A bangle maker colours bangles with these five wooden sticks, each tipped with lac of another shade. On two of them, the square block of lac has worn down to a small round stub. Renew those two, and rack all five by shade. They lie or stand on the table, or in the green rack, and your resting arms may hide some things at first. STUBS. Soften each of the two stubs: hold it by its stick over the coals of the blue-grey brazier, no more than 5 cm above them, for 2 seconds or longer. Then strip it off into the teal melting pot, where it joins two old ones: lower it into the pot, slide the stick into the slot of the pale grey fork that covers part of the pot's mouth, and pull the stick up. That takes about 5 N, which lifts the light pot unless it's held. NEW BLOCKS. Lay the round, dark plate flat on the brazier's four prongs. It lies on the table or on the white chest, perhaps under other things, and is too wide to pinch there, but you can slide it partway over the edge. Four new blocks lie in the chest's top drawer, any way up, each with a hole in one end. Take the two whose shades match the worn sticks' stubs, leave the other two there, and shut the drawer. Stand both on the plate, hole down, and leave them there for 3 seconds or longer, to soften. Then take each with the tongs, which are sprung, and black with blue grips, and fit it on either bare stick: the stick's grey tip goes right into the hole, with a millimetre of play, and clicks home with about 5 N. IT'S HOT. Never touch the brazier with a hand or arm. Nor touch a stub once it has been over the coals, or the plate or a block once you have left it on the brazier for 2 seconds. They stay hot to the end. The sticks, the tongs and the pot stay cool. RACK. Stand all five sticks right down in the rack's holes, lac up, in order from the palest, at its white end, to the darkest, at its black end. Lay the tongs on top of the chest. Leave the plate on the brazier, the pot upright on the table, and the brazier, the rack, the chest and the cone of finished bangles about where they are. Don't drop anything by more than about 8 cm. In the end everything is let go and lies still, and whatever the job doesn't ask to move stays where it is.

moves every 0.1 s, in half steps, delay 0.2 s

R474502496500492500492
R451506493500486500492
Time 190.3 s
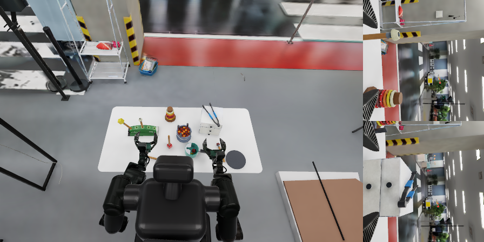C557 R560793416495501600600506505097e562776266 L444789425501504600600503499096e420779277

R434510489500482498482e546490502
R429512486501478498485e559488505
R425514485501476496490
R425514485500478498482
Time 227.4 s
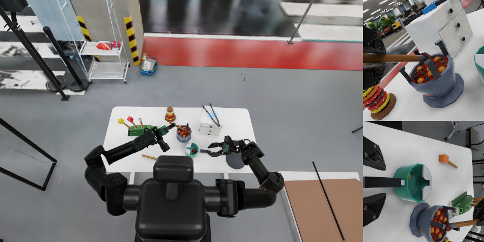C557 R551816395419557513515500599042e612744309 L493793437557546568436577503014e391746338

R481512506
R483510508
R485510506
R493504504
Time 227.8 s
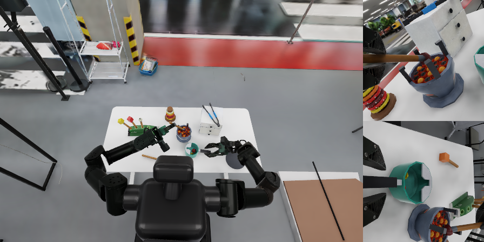C557 R546820396419557513515500599042e609747310 L493793437557546568436577503014e391746338

R493504504
R491506504
R487508505
R489508505
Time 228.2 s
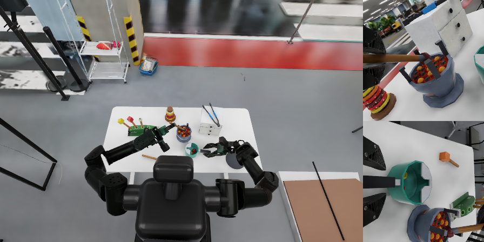C557 R544821397419557513515500599042e608749311 L493793437557546568436577503014e391746338

R493504506
R497500505500502498460
R501498504500502498460
R500496502500500500469
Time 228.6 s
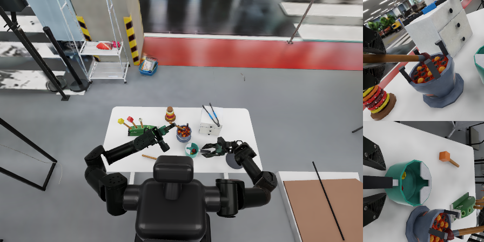C557 R542823397419557513516500599037e607750311 L493793437557546568436577503014e391746338

R500498502500500500481
R500498502500500500481
R500498502500500500480
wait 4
L500486500
L500474500
L502458501
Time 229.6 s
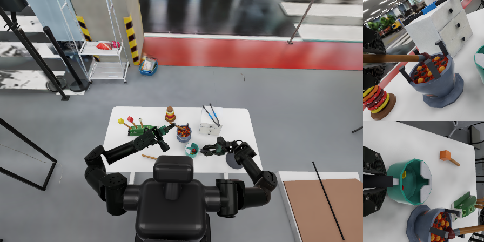C557 R542822397419558513516500599020e607749312 L493793437557546568436577502014e391745338

L500454502
L512454481502508510490
L522458460503514522490
L537460448506516527490
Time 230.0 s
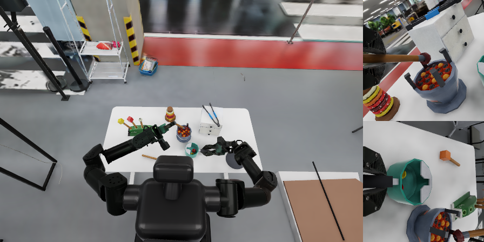C557 R542822397419558513516500599020e607749312 L493787437557547568435576502014e390743339

L543468445507516529490
L536480459504512518490
L541486464506512517490
L548498458507512529490
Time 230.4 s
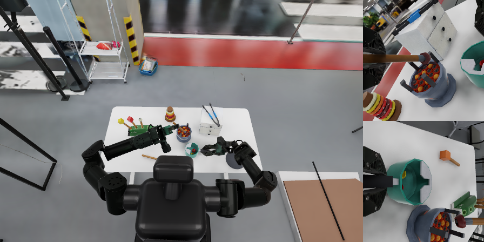C557 R542822397419558513516500599020e607749312 L499781427553555564422562511014e390739342

L544494467504512518490
L542494470506512517490
L543504463507510529490
L544500467504510518490
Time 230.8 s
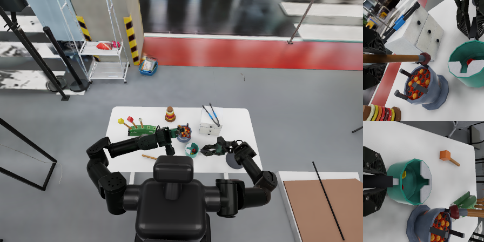C557 R542822397419558513516500599020e607749312 L506781421549561562415549519014e395739347

L544498467506512517490
L545506463509512529490
L542500468506510517490
L535502473506508515490
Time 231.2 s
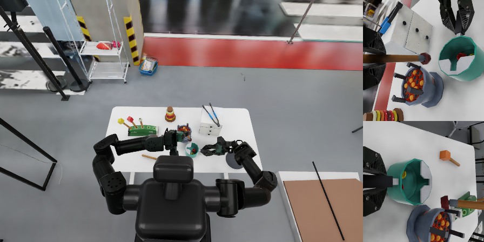C557 R542822397419558513516500599020e607749312 L514782414542566562409532526014e403738352

L531508472507508523490
L540504468507510521490
L530504477506508517490
L524504480505506513490
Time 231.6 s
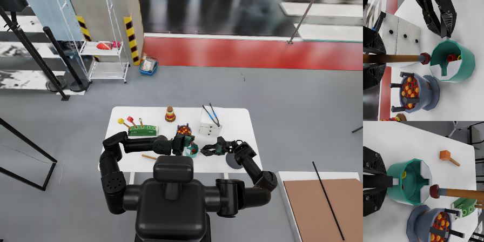C557 R542822397419558513516500599020e607749312 L521784408536569563407518533014e413737357

L517504486505504511490
L514504489505504511490
L510504491504504509490
L509502494501502506490
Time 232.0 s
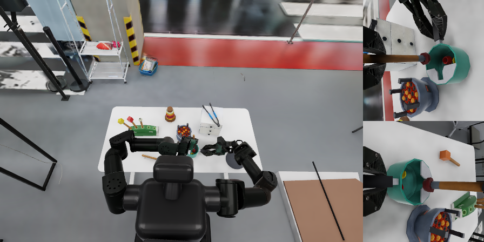C557 R542822397419558513516500599020e607749312 L526785404532570564407508537014e420737359

L507502494501502506490
L506502492502502508490
L508504492504502509490
L507504494504502507490
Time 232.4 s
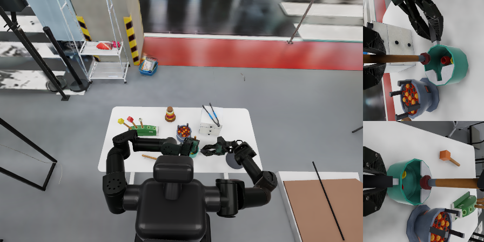C557 R542822397419558513516500599020e607749312 L528786402529571564408503538014e423736360

L503502497
hold
hold
hold
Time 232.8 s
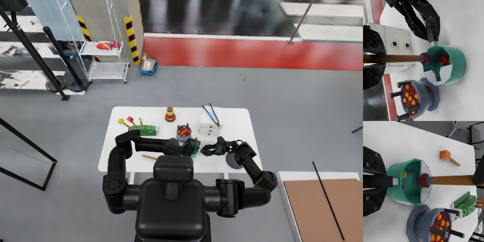C557 R542822397419558513516500599020e607749312 L529786401527571565408499539014e426736361

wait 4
L502512501
L505526503
L502542500
L500550498
L497552497
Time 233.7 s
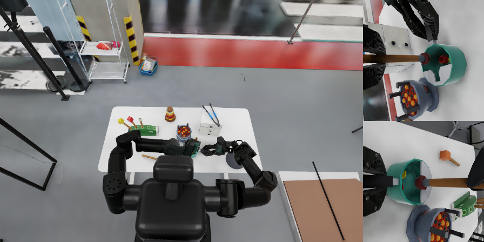C557 R542822397419558513516500599020e607749312 L529789402527571565408499539014e427737360

L495550497
L485530499
L474514502
L470504505
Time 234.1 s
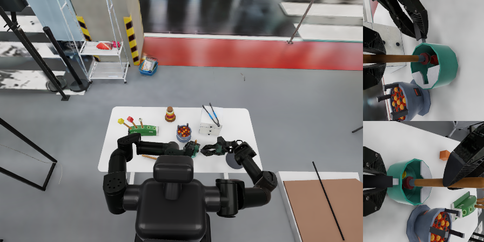C557 R542822397419558513516500599020e607749312 L529798402527571565408499540014e426741359

L472502502
L474502502
L478500501
L478500501
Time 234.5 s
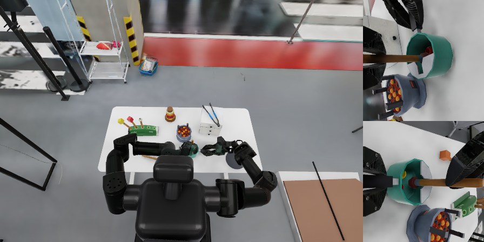C557 R542822397419558513516500599020e607749312 L523799403527571565408499539014e421741358

L478498503
L488490501
L498480500
L502476500
